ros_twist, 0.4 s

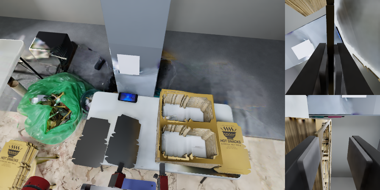R 243 -159 231, 100 7 -1, 1 0 100, 30. L 241 107 77, 98 -16 -10, -2 43 -90, 5. Camera 77 -28 1398, 49 3 -87, 10 -99 2

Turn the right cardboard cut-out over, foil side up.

right_twist: {linear: {x: 0.000, y: 0.000, z: 0.000}, angular: {x: 0.00, y: 0.00, z: 0.00}}
right_gripper: {position: 0.030}
left_twist: {linear: {x: -0.020, y: -0.004, z: -0.038}, angular: {x: -0.50, y: 0.09, z: 0.03}}
left_gripper: {position: 0.000}
